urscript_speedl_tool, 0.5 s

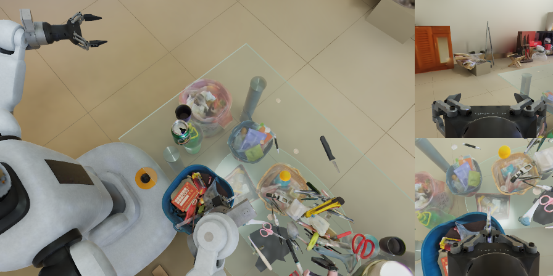R 59 891 47, 13 95 29, 53 18 -83, 9. L -370 836 650, 92 26 28, 29 0 -96, 102. Camera 1016, 0 96 28, 100 0 0

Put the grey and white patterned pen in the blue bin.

speedl(in_tool([-0.116, -0.171, 0.004, 0.34, -0.12, -0.46]), a=5) # right
rq_move(255) # right
speedl(in_tool([0.000, 0.000, 0.000, 0.00, 0.00, 0.00]), a=5) # left
rq_move(0) # left
